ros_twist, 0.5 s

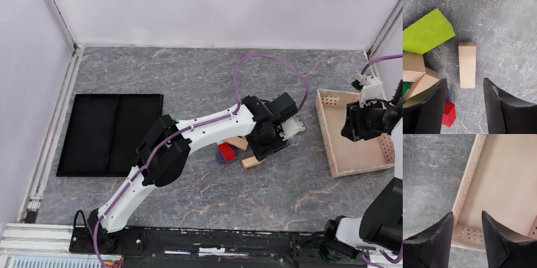R 299 -358 160, 58 28 -77, 37 -93 -5, 34. L 267 -119 65, 14 -30 -95, -92 -40 -1, 41. Camera -184 24 955, 50 3 -87, 4 -100 -1

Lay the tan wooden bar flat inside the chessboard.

right_twist: {linear: {x: 0.002, y: -0.001, z: 0.001}, angular: {x: 0.00, y: -0.01, z: 0.00}}
right_gripper: {position: 0.035}
left_twist: {linear: {x: -0.004, y: 0.002, z: -0.053}, angular: {x: 0.00, y: 0.00, z: 0.00}}
left_gripper: {position: 0.042}
